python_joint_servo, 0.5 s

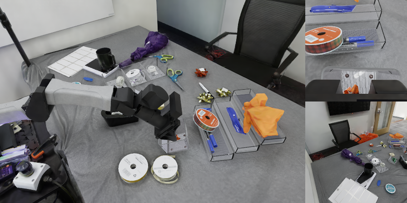R joints -35 168 155 -28 2 2, 560 -393 36, 60 -45 -66, -60 -80 0, 10. Camera 265 -733 624, 40 63 -67, 81 -58 -6
arm.servo_j([-0.607, 2.940, 2.704, -0.489, 0.030, 0.029])
arm.gripper.move(0.010)

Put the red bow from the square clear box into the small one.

arm.servo_j([-0.609, 2.918, 2.679, -0.459, 0.028, 0.028])
arm.gripper.move(0.007)
